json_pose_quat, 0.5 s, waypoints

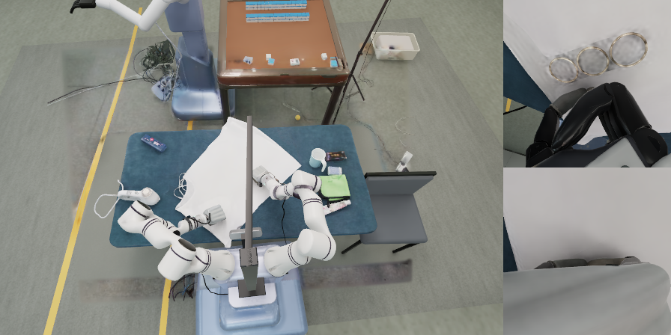R 453 -69 2, -25 20 -95, 87 47 -13, 0, tips -12 101 106, -30 106 136, -28 70 86, -43 79 73, -62 80 69. L 251 164 4, -30 -2 -95, 47 -87 -13, 0, tips 13 99 105, 41 101 134, 33 78 77, 44 84 63, 57 82 49. Camera -166 0 1375, 47 -3 -88, -7 -100 -1
{"right": {"position": [0.453, -0.069, 0.002], "rotation": [0.161, -0.512, -0.843, -0.022], "gripper": 0.000, "thumb": [-0.012, 0.101, 0.106], "index": [-0.030, 0.106, 0.136], "middle": [-0.028, 0.070, 0.086], "ring": [-0.043, 0.079, 0.073], "little": [-0.062, 0.080, 0.069]}, "left": {"position": [0.251, 0.164, 0.004], "rotation": [0.030, -0.957, -0.250, 0.147], "gripper": 0.000, "thumb": [0.013, 0.099, 0.105], "index": [0.041, 0.101, 0.134], "middle": [0.033, 0.078, 0.077], "ring": [0.044, 0.084, 0.063], "little": [0.057, 0.082, 0.049]}}

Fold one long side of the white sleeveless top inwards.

{"right": {"position": [0.412, -0.048, -0.001], "rotation": [0.169, -0.496, -0.852, -0.016], "index": [-0.030, 0.105, 0.136]}, "left": {"position": [0.280, 0.228, 0.003], "rotation": [0.032, -0.940, -0.312, 0.131]}}
